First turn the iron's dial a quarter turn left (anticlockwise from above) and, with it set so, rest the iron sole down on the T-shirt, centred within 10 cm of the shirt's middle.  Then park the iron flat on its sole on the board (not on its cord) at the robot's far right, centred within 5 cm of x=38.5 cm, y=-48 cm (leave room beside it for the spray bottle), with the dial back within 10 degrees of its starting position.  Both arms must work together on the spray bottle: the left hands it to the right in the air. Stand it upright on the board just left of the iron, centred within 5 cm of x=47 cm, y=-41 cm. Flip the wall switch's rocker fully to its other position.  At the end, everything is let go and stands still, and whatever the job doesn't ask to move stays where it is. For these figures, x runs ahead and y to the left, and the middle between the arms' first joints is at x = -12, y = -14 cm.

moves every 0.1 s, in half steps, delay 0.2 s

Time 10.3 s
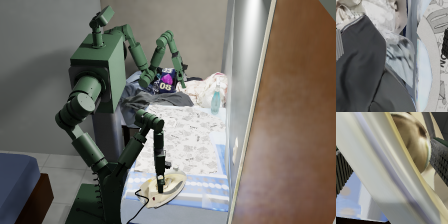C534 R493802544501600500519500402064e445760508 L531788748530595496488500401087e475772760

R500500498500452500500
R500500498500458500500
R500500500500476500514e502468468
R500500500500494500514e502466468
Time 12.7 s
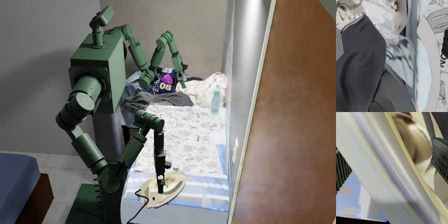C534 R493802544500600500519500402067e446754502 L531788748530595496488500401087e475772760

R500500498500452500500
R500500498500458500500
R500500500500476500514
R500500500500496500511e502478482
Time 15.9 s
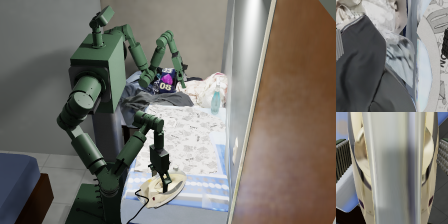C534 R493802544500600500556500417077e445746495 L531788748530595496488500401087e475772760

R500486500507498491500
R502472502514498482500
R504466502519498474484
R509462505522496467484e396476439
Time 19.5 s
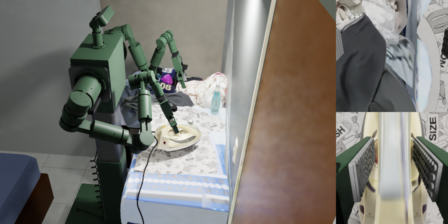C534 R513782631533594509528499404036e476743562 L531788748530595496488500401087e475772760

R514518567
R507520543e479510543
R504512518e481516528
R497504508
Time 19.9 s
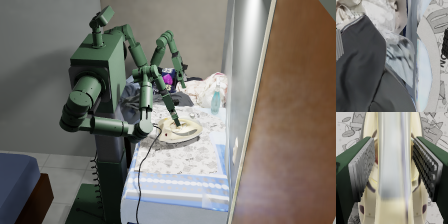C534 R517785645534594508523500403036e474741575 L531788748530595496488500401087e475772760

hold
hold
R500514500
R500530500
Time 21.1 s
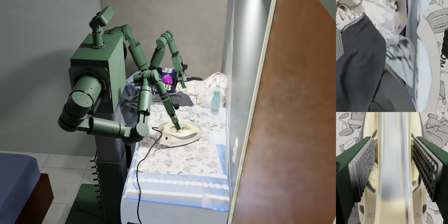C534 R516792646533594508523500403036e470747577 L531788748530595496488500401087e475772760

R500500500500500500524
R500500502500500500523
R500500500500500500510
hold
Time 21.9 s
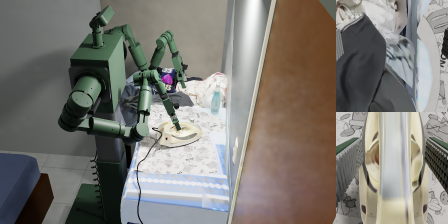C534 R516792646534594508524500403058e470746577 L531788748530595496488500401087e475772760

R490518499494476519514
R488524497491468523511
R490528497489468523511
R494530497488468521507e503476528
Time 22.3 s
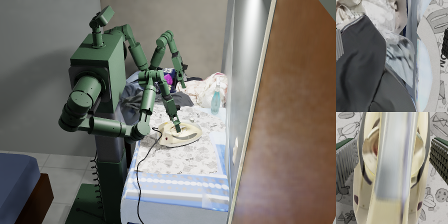C534 R514796646519598508541499409071e472744578 L531788748530595496488500401087e475772760

R496522498492474517505e499482526
R496516502493482513500
R500508500496492504500
hold
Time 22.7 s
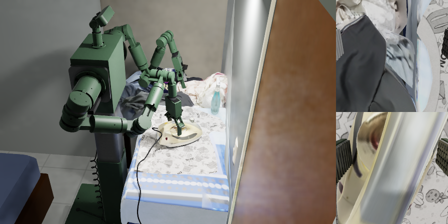C534 R513802645504600503558500419076e473739581 L531788748530595496488500401087e475772760

hold
hold
hold
R502500500
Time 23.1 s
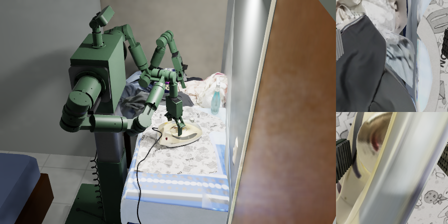C534 R513802645504600503559500419076e473738582 L531788748530595496488500401087e475772760

R504500500500496500500
R504500500500496500495
R502500500500500500495
R500500500500500500495
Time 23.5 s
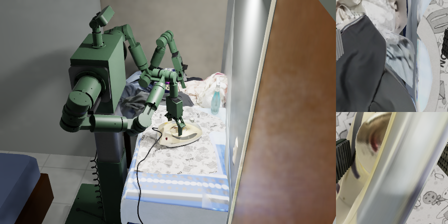C534 R513802645504600503560500420076e473738582 L531788748530595496488500401087e475772760

R500500500500500500495
R500500500500500500495
R500500500500500500495
R500500500500500500495
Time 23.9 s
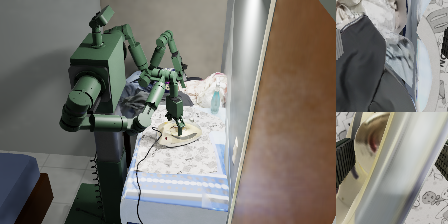C534 R513802645504600503560500420067e473738582 L531788748530595496488500401087e475772760

R500500500500500500495
R500500500500500500495
R500500500500528500507
R500500500500556500500
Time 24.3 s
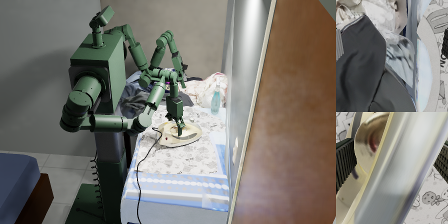C534 R513802645504600503560500420067e473738583 L531788748530595496488500401087e475772760

R500502500500570500500
R500502500500578500500
R500500502500572500500
R500500502500564500500
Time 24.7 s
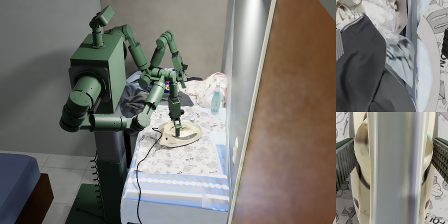C534 R513802645505600500512500401067e471739585 L531788748530595496488500401087e475772760

R500500500500534500514
R500500500500506500511
R500500500500482500509
R500498500500464500500
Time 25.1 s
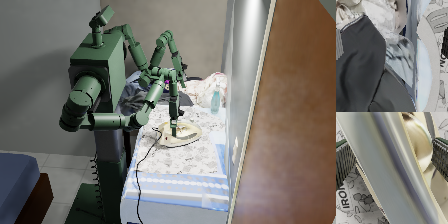C534 R513802645505600499484500401075e470739587 L531788748530595496488500401087e475772760

R500500498500438500500
R500500498500416500500
R502500498500418500500
R502500500500424500500
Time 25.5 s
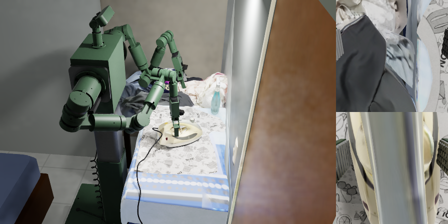C534 R513802645505600501530500405077e471739585 L531788748530595496488500401087e475772760

R502500500500460498495
R502500498500494498495
R500500498500500500495
R500500500500500500495
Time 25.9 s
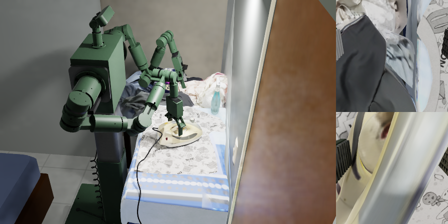C534 R513802646505600503560500420073e473738582 L531788748530595496488500401087e475772760

R500500500500500500495
R500500500500500500495
R500500500500500500495
R500500500500500500495
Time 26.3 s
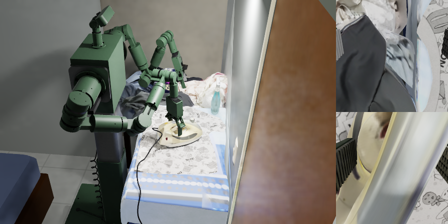C534 R513802645505600503559500420066e473738582 L531788748530595496488500401087e475772760

R500500500500500500495
R500500500500500500495
R500500500500500500495
R500500500500500500495
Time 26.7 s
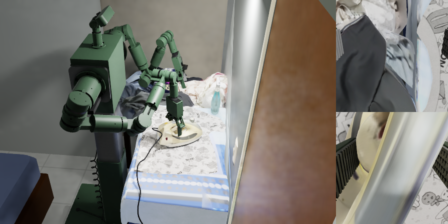C534 R513802645505600503559499420063e473738582 L531788748530595496488500401087e475772760

R500500500500526500507
R500500500500554500500
R500500500500570500500
R500502500500580500500
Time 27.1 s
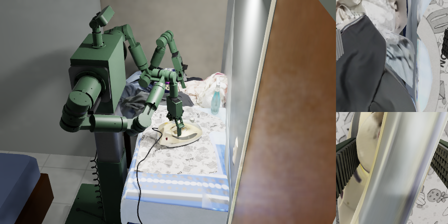C534 R513802645505600502542499409062e472739584 L531788748530595496488500401087e475772760

R500502500500572500500
R500500500500562500500
R500500500500534500516
R500500500500508500516
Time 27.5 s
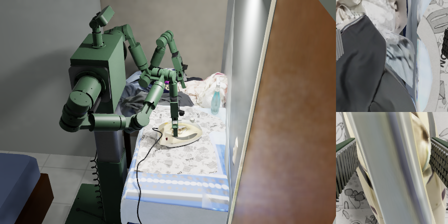C534 R513802645506600499487500401063e470739587 L531788748530595496488500401087e475772760

R500500500500502500513
R500500500500500500505
hold
hold
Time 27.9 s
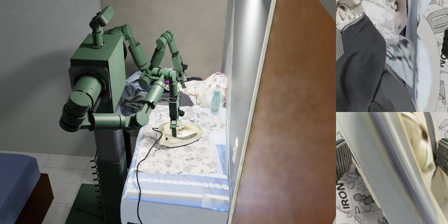C534 R513802645505600499484500401076e469739588 L531788748530595496488500401087e475772760

hold
R500492500500492496500
R502482500501482490500
R506474501500472482493
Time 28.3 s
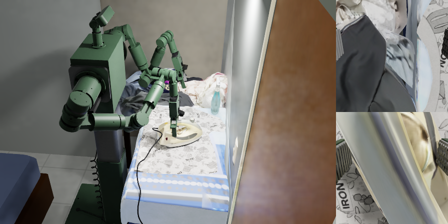C534 R513801645507600499486500401076e469740587 L531788748530595496488500401087e475772760

R508470501500464478493
R512472501501464476482
R516476500503466473488
R512484501503474477486
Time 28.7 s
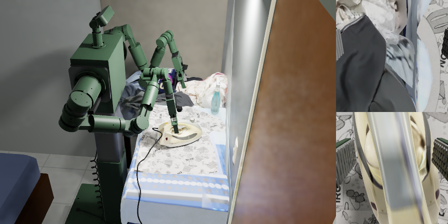C534 R515795646522597503511501401064e470743582 L531788748530595496488500401087e475772760

R510490499502482484494
R506496499501492492460
R502500500500498498460
R500500500500500500462
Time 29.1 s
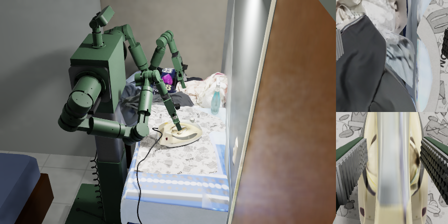C534 R517792646533594509525500403038e470747576 L531788748530595496488500401087e475772760

R500500500500500500465
R500500500500500500465
R500500500500500500465
hold
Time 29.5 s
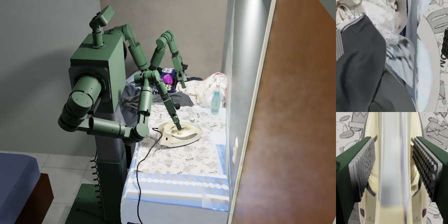C534 R517792646533594509525500403036e470747576 L531788748530595496488500401087e475772760

hold
hold
hold
hold
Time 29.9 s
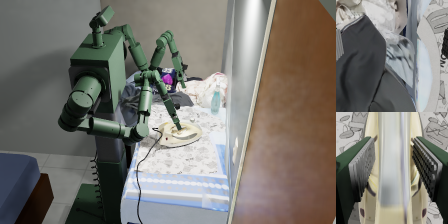C534 R517792646533594509525500403036e470747576 L531788748530595496488500401087e475772760

R499480494
R501460490
R504446467500502500490
R504442443500506500490
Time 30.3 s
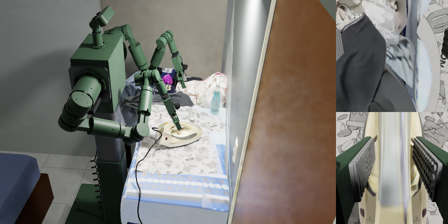C534 R517789644533594508525500403036e471746575 L531788748530595496488500401087e475772760

R503466419500508500490e500518468
R503488403502510500490e489538455
R500498397502512500490
R500500397500512498490
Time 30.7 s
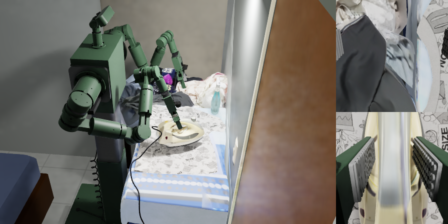C534 R517781628533594506520500402036e472748569 L531788748530595496488500401087e475772760

R502500395500512500490
R502498395500512500490
R502498395500512500490
R502500395502512500490
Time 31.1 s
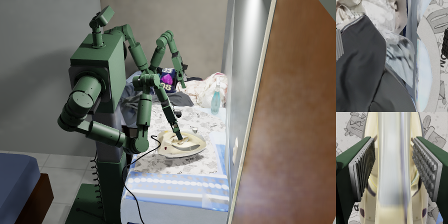C534 R518781605534594503511499401036e470754556 L531788748530595496488500401087e475772760

R500500393502512500490e479522442
R500498393500512500490e478518444
R502498395500512500490
R502498395500512500490
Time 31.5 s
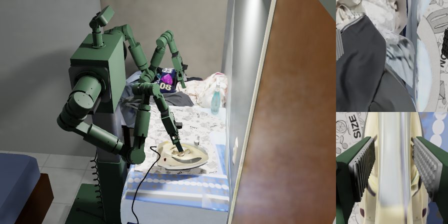C534 R518781582534594501502500400036e466758543 L531788748530595496488500401087e475772760

R512502396500514500490
R523504397500516498490
R540512413500516500490
R556520429500514500490
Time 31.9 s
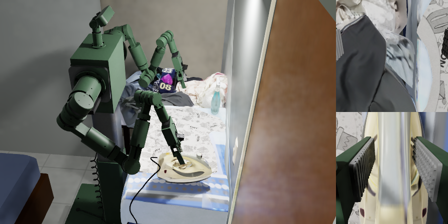C534 R520781560534594497492500400036e462758531 L531788748530595496488500401087e475772760

R550522458500508500490
R536524482
R518514496
R504504498
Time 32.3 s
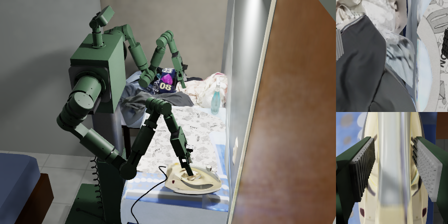C534 R530786551533594495486500401036e460758524 L531788748530595496488500401087e475772760

hold
hold
R500514500
R500530500
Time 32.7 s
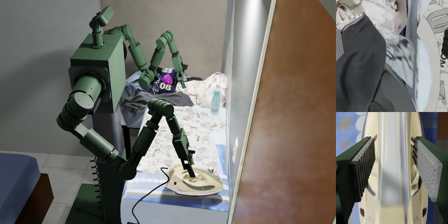C534 R531787550533594495486500401036e460758524 L531788748530595496488500401087e475772760

R500530500
R500524498
R500514498
R500504500
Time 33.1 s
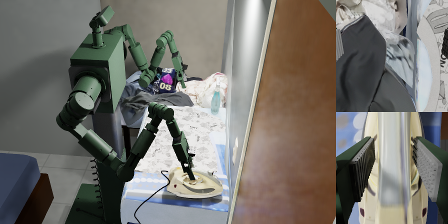C534 R531792550533594495486500401036e457760523 L531788748530595496488500401087e475772760

hold
hold
hold
hold
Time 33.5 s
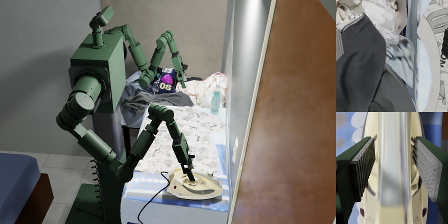C534 R531793550533594495486500401036e457760523 L531788748530595496488500401087e474772760

R500500500500502498530 L514496498495510493500
R500500500500502500530 L528492495488520485500
R494480501500500500532 L540490494481528478500
R488458501500500500515 L551488492479536472500
R482438504500500498510 L554488496479538470500
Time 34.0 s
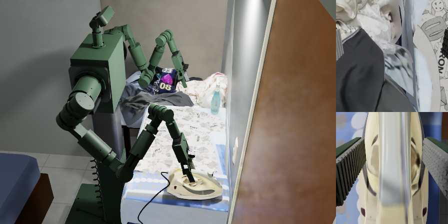C534 R530791550534594495485500401064e458760523 L537786746539591483474493404087e471773764

R481424506499500494507 L554490496477538470500
R494430515499496476507 L552494494477538470500
R504440522499492460500 L552496494477538470500e487500510
R502454522499490456500 L554500494477538472500e502494514
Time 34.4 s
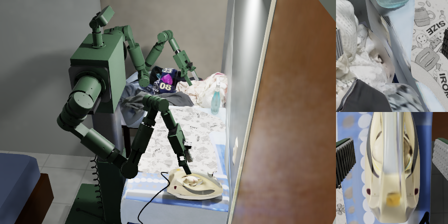C534 R528776552542591495487501401072e460758523 L549783744549574455443488419087e463775769

R505458524499490454500 L555500492477538470500
R505462524499490454500 L554504494477540470500
R502462522499490454500 L556506494475540473500
R500464522499490454500 L557506486477536472500
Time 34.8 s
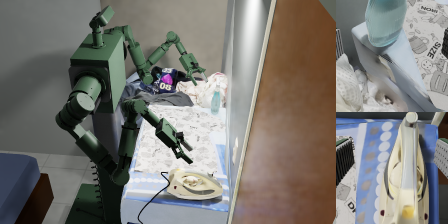C534 R530765557571570499496503400073e447764517 L561784742545553428419491443087e465772774

R500464522499490454500 L556508478479532474500
R500466522497490456500 L539510471488520485500
R500468522497490456500e364506469 L525510469496506496500
R500478516498492464500e385500481 L510508479
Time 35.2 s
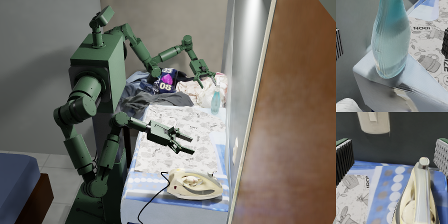C534 R531755563592539505505502400073e424768509 L571786738534535413407500463087e475765779

R499488510499496474500 L501500494
R499494506500498486500
R498504500
hold
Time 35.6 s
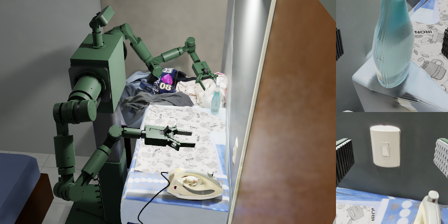C534 R532751566598519509510500400073e406768505 L573787735534534412407500464087e477764778

hold
hold
L503512490
L505524477
L509538459
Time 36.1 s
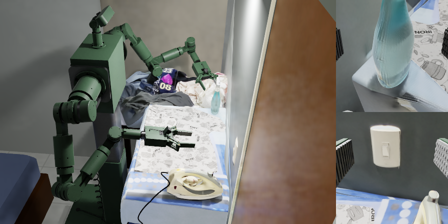C534 R532751566598519509510500400073e405768505 L573788734534534412407500464087e477764777

L514546446
L516540442
L519532439
L517520452
